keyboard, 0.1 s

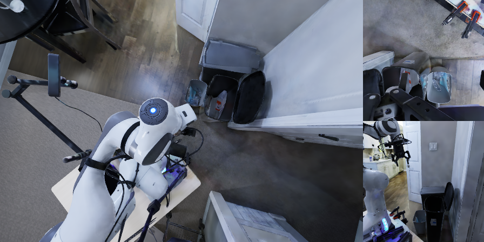R -11 665 -19, 16 97 -17, -95 20 24, 88. Camera 1089, -1 100 4, 100 1 0

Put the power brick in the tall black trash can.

> a12 r4 w7 q3
